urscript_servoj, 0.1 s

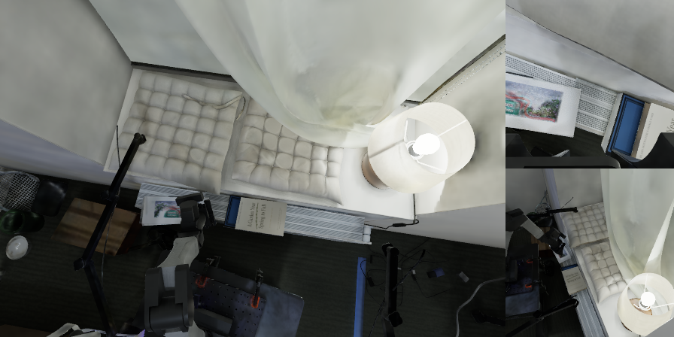R joints 25 124 55 10 5 -8, 366 151 -33, 49 14 -86, 49 -86 14, 50. Camera 364 -45 1046, 22 8 -97, 33 -95 0
servoj([0.4423, 2.1596, 0.9536, 0.1674, 0.0831, -0.1397])
rq_move(81)

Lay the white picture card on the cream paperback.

servoj([0.6807, 2.2996, 1.0602, 0.1576, 0.4415, -0.1582])
rq_move(82)
